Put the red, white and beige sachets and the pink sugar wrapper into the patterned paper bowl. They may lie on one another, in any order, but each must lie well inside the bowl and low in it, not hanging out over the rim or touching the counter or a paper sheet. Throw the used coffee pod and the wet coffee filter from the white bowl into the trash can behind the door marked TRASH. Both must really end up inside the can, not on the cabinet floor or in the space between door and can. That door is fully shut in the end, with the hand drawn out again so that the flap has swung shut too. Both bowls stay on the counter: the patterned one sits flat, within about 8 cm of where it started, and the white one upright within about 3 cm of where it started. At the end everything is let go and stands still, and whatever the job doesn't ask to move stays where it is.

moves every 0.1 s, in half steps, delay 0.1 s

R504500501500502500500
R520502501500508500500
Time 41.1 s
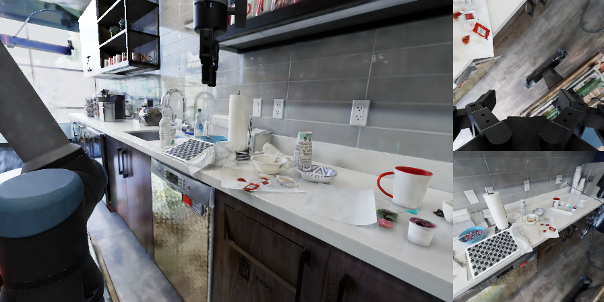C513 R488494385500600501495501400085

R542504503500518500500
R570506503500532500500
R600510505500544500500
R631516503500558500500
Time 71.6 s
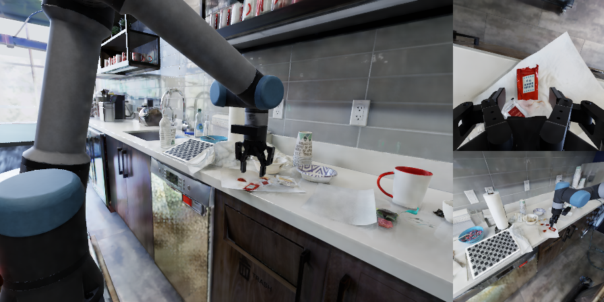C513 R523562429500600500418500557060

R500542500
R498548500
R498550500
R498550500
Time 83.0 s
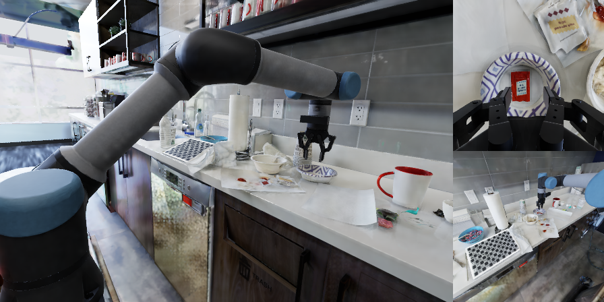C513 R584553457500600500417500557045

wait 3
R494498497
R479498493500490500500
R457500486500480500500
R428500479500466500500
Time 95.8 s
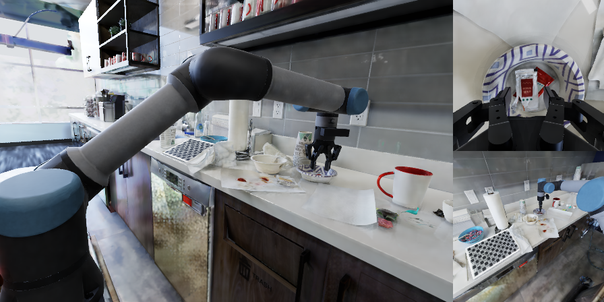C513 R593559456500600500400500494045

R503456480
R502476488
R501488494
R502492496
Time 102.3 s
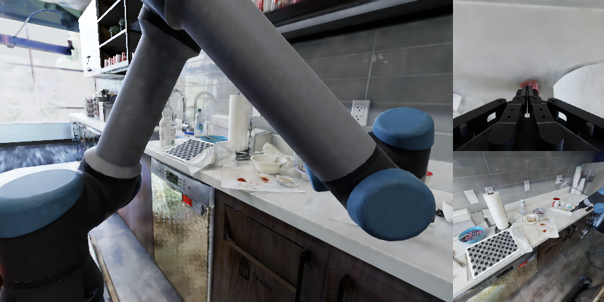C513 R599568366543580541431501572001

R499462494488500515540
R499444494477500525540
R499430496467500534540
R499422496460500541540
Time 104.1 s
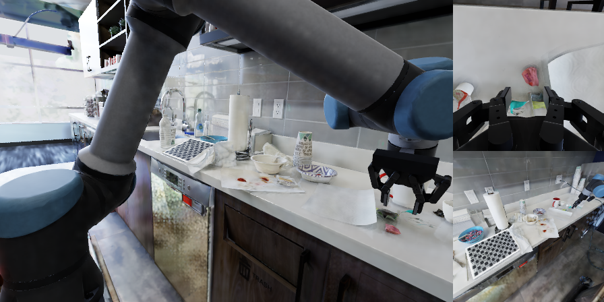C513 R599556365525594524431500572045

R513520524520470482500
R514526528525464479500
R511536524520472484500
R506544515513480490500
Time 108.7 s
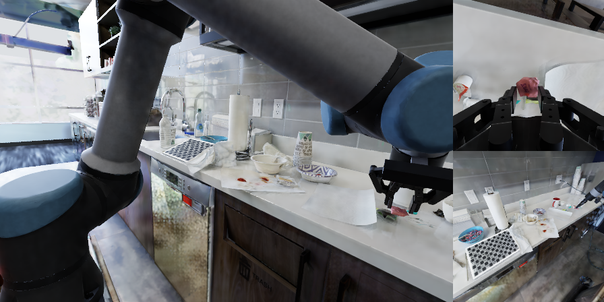C513 R594553360529587539419500559029

hold
R505504525500494500490
R516504593500480500490
R527508693500460500490
R525514804500436502490
R517514770500444502490
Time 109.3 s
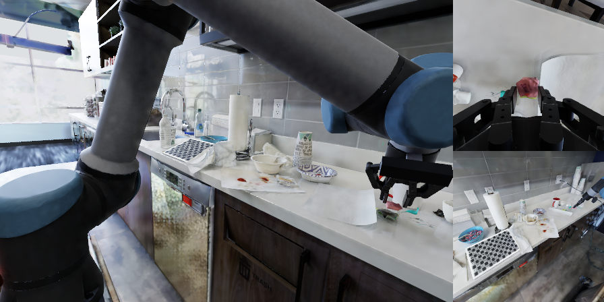C513 R597553374525587542414501550029

R507514707500458502490
R487520758500448502490
R459528828500436502490
R459526785500444502490
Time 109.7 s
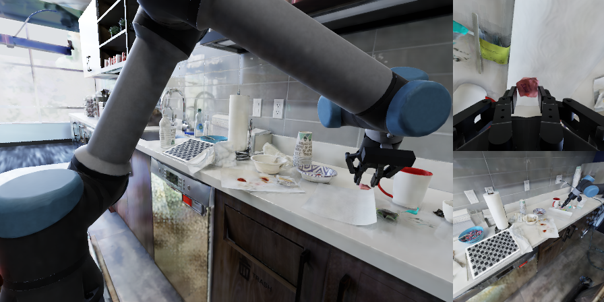C513 R597554405515587546405500530029

R463522719500458502490
R439526740500454500490
R421528752500452500490
R430526709500460500490
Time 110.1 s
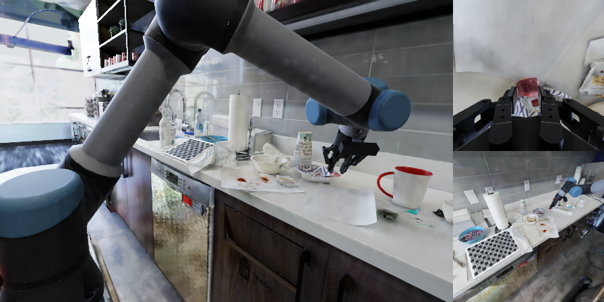C513 R592556437505587548400501509029

R432524679500464502490
R453520617500476502490
R469516571500486502490
R483514538500492502490
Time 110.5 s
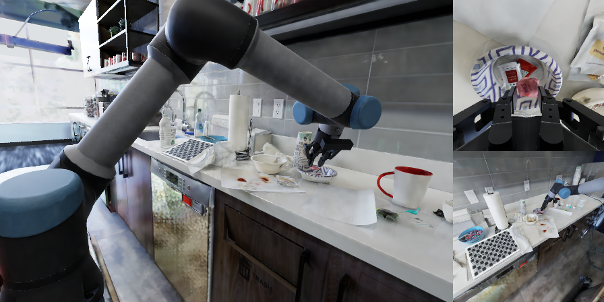C513 R585557457498587549400501495029

R489512519
R495510509
R498510504
R498508502
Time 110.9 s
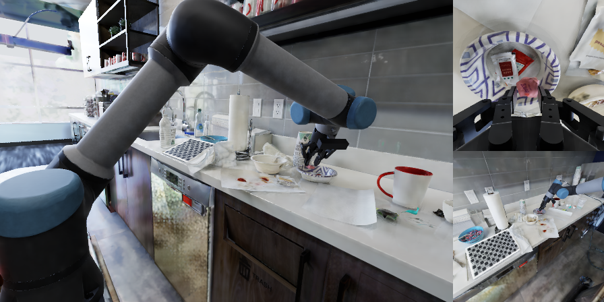C513 R584558459497587549400500494029

R498506500
hold
hold
hold
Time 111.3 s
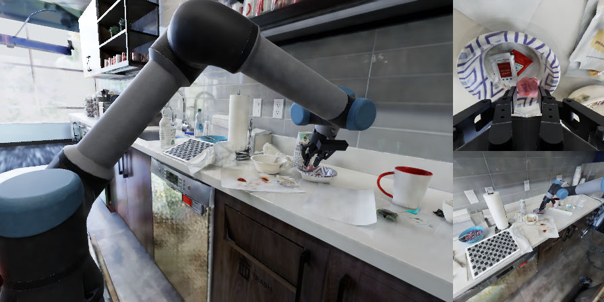C513 R583559459497587548400500494029

hold
R500512498
R502524498
R502536498
R502542496
R502534496
R502524496
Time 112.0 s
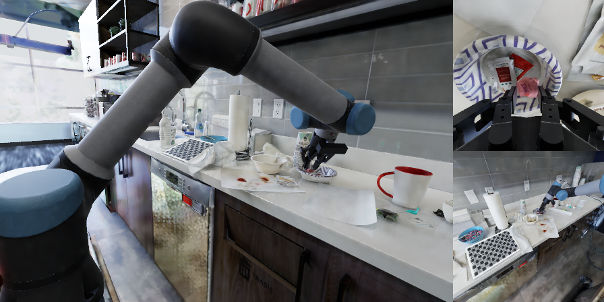C513 R584563459497587548400500494029

R502514498500500500514
R500508498500500500512
R500504498500500500512
R500500498500500500512
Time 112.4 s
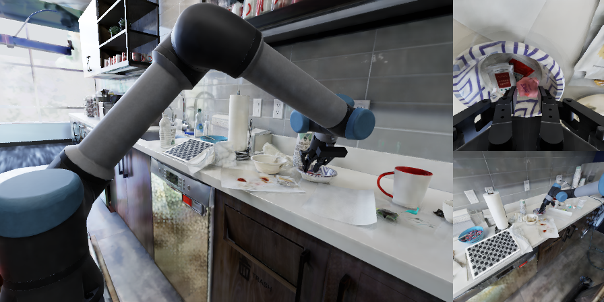C513 R584565459497587548400500493037

R500498498500500500509
hold
hold
hold
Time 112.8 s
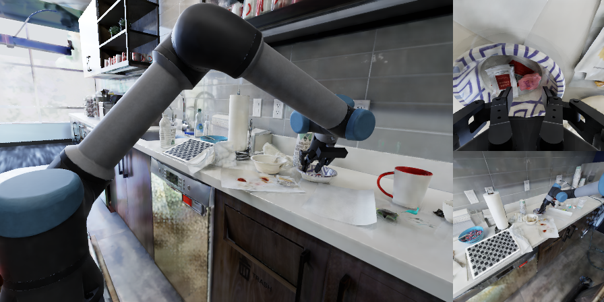C513 R584565459496588548400499493041

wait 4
R500478502
R500456502
R481432493500500500540
R462414483500500498540
R464426485500500498540
R470448486500500498540
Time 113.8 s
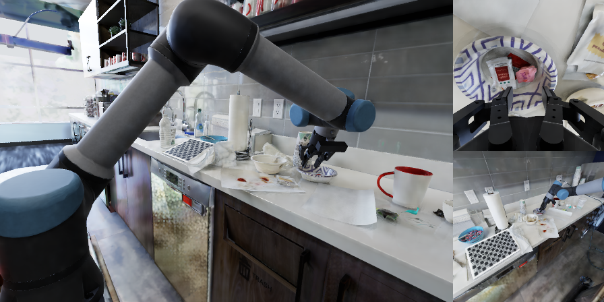C513 R581557458497587548400500493053

R481470491500500500532
R491484495500500500518
R494492497
R498496498
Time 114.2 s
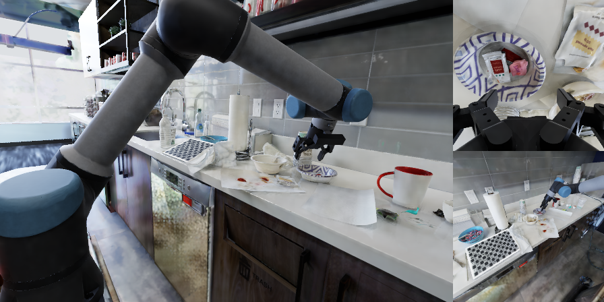C513 R579554457497587548400500493084

hold
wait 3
R490508499494504501500
R463522489477512505500
R427540474454522510500
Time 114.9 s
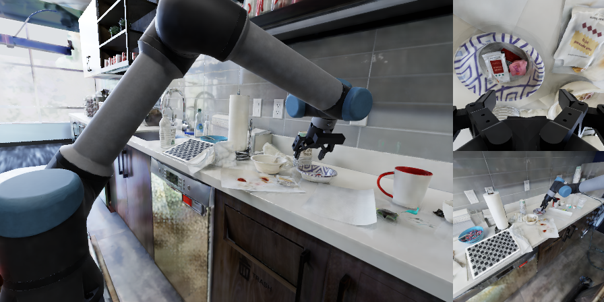C513 R578554456497588547400499494085

R395548458432530509500
R375548441418536508500
R376538433417536501500
R397524440430530497500
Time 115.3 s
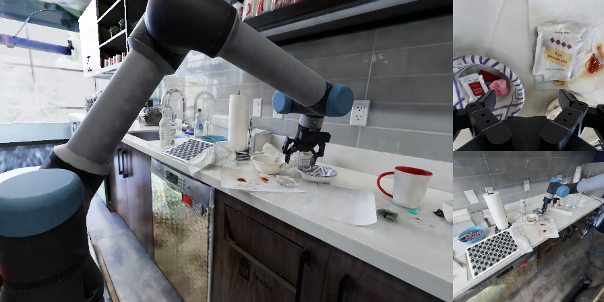C513 R566560451497598521400495508085

R429512456450520496500
R457504474470512496500
R477500487484506498500
R489500494492504499500
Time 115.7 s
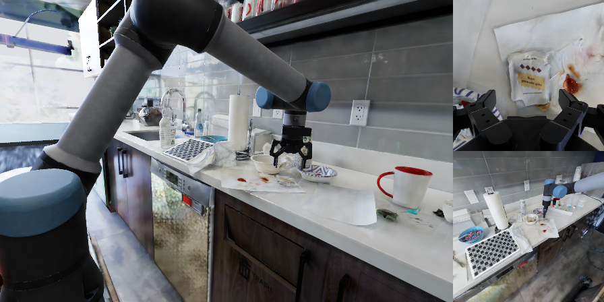C513 R557561445500600501401499517085

R494500497
hold
hold
hold
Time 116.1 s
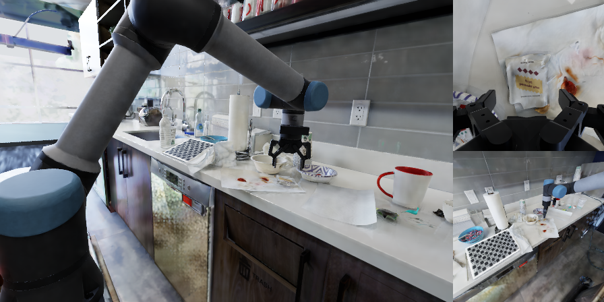C513 R557561445500600500402500518085

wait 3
R502512502
R502524502
R502536502
R500546500
